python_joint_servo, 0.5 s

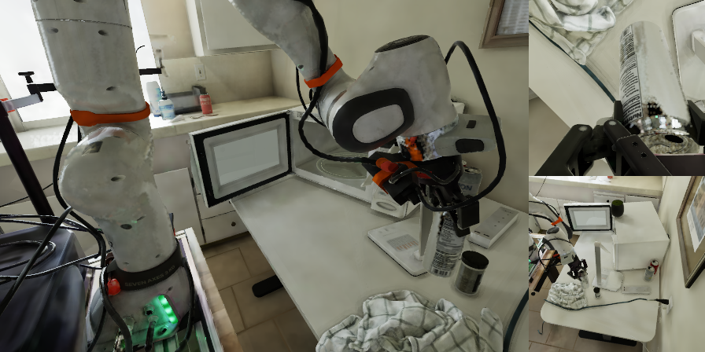R joints -8 5 -17 -140 5 170 -4, 530 -248 202, 35 -17 -92, 43 90 0, 57. Camera 57 -472 518, 36 83 -42, 90 -43 -9
arm.servo_j([-0.134, 0.088, -0.293, -2.445, 0.082, 2.959, -0.064])
arm.gripper.move(0.057)

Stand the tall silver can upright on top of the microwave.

arm.servo_j([-0.130, 0.090, -0.298, -2.442, 0.082, 2.972, -0.061])
arm.gripper.move(0.056)
